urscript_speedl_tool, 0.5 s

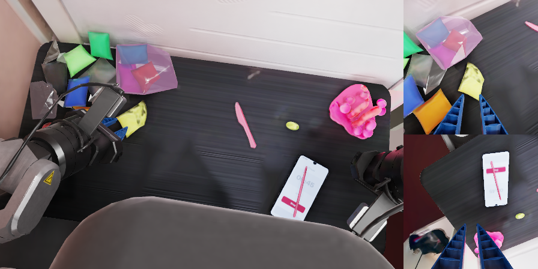R 295 809 85, -3 100 2, -82 -4 58, 16. L -167 881 202, 37 81 45, 79 -2 -61, 24. Camera 941, 0 98 21, 100 0 0

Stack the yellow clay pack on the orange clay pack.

speedl(in_tool([0.000, 0.000, 0.000, 0.00, 0.00, 0.00]), a=5) # right
rq_move(210) # right
speedl(in_tool([-0.001, -0.001, 0.069, 0.00, -0.01, 0.00]), a=5) # left
rq_move(80) # left
